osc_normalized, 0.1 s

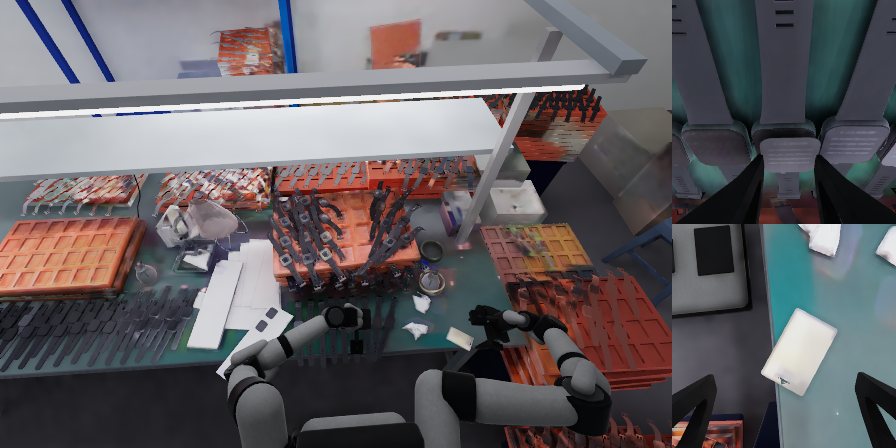R 331 -437 102, 4 49 -87, 100 -8 0, 89. L 427 -48 28, 34 0 -94, 4 100 1, 32. Camera -47 31 1179, 63 -3 -78, -6 -100 -1

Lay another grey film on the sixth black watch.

[0.000, 0.000, 0.000, 0.000, 0.000, 0.000, -0.98, -0.001, 0.003, -0.003, 0.000, 0.000, 0.000, 0.42]
